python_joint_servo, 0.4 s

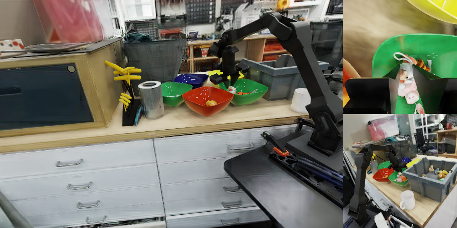R joints 3 127 108 -65 14 10, 454 -15 79, 11 -24 -96, -13 -97 22, 21. Camera -187 571 393, 82 -32 -48, -40 -91 -8
arm.servo_j([0.059, 2.209, 1.882, -1.139, 0.244, 0.167])
arm.gripper.move(0.021)

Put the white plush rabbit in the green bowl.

arm.servo_j([0.058, 2.205, 1.880, -1.142, 0.245, 0.167])
arm.gripper.move(0.045)
